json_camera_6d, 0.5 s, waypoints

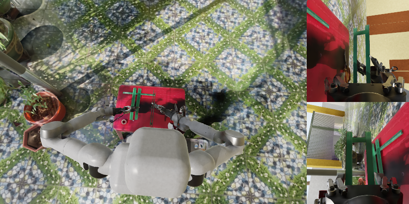R 5 24 1287, -80 -44 40, 27 32 91, 66. L -125 53 1247, 95 -10 28, 24 -29 -93, 79. Camera 1378, 1 -31 -95
{"right": {"position": [0.005, 0.024, 1.287], "rotation": [0.531, -0.836, 0.139, 0.270, 0.322, 0.907], "gripper": 0.066}, "left": {"position": [-0.125, 0.053, 1.247], "rotation": [-0.175, -0.952, 0.250, 0.243, -0.288, -0.926], "gripper": 0.079}}

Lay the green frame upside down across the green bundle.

{"right": {"position": [-0.012, 0.011, 1.308], "rotation": [0.486, -0.874, 0.027, 0.506, 0.306, 0.806], "gripper": 0.026}, "left": {"position": [-0.206, 0.046, 1.246], "rotation": [-0.154, -0.969, 0.193, 0.461, -0.243, -0.853], "gripper": 0.079}}
